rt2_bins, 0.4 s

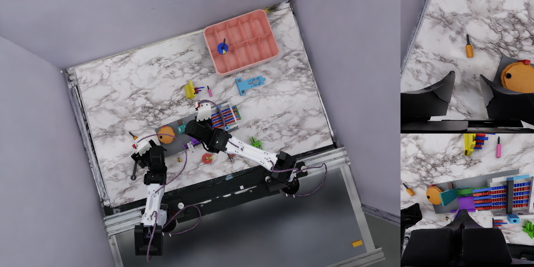R 323 28 142, 55 12 -83, -6 -98 -18, 0. L 297 299 61, 68 39 -62, 40 -91 -14, 59. Camera 228 49 1462, 5 -1 -100, -29 -96 0

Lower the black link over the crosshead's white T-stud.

0 128 128 128 128 128 128 255 120 146 134 115 196 62 83
